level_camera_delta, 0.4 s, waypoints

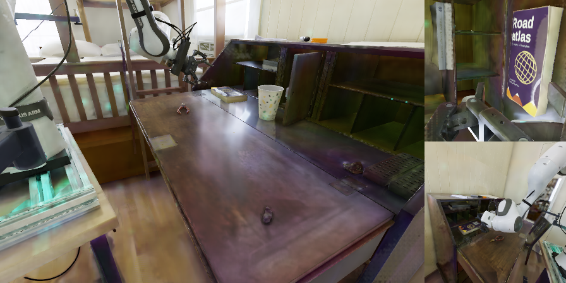R -17 169 980, 85 43 30, -38 90 -21, 76. Camera 282, 0 47 88, 100 -1 0

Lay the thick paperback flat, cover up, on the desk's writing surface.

R502500503500500500501
